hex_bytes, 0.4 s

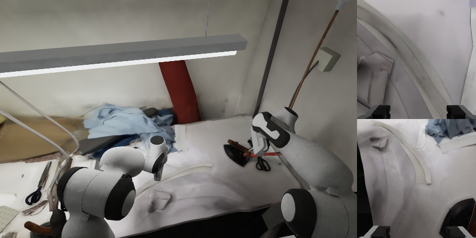R 401 806 595, -39 92 2, 20 7 98, 52. L -101 988 553, 1 100 0, 12 0 99, 54. Camera 1148, 0 71 70, 100 0 0

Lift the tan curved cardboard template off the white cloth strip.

80381280381E9F16244BC76F8869D27F1809476549
